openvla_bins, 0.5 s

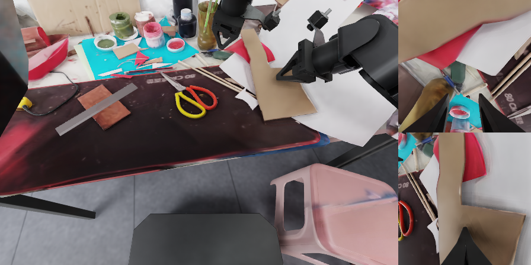R 204 -142 442, -48 7 87, 87 8 48, 0. L 68 -252 480, -10 31 95, -33 89 -32, 38. Base. Camera 364, 0 -51 -86

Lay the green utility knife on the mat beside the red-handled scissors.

128 128 128 128 128 128 0 125 121 141 132 127 126 99 128 128 128
